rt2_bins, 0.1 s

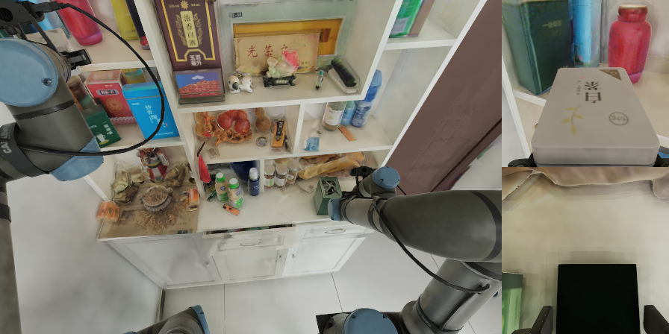R 500 -487 36, 34 -2 -94, -7 -100 -1, 80. L 508 369 715, 85 41 -35, 44 -90 0, 77. Camera -44 -18 972, 64 -4 -77, -8 -100 -2

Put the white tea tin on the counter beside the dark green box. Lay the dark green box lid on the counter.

0 128 128 133 128 128 128 24 125 128 132 128 128 128 100
